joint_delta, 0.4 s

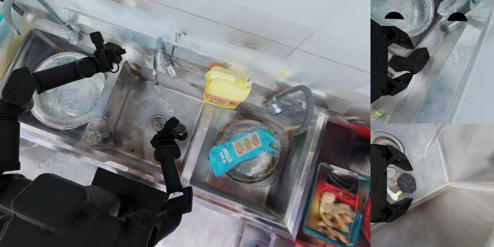R joints -9 -24 37 -89 -69 21 -63, 438 -212 -188, 47 -26 -85, -38 -92 7, 96. L joints -93 27 -124 -63 157 0 53, 685 264 15, 42 29 -86, 57 -82 0, 85. Camera 318 -288 1087, 12 4 -99, 34 -94 0

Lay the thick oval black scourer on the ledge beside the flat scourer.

R495477518503503527545500 L500500500500500500500501
